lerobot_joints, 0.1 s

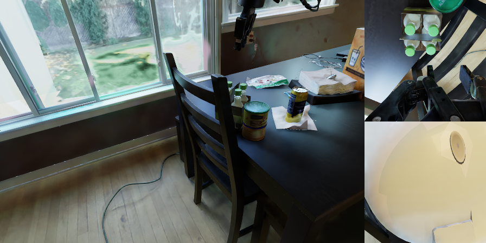R joints -6 11 -3 -103 10 123 -47, 647 -71 330, 16 12 -98, -56 83 1, 41. Camera 98 393 491, 78 -33 -54, -43 -90 -9
{"j1.pos": -6.3, "j2.pos": 11.3, "j3.pos": -2.6, "j4.pos": -103.3, "j5.pos": 9.9, "j6.pos": 122.7, "j7.pos": -47.3, "grip.pos": 46}

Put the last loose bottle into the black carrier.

{"j1.pos": -6.2, "j2.pos": 13.0, "j3.pos": -3.1, "j4.pos": -100.4, "j5.pos": 8.0, "j6.pos": 119.4, "j7.pos": -45.3, "grip.pos": 46}
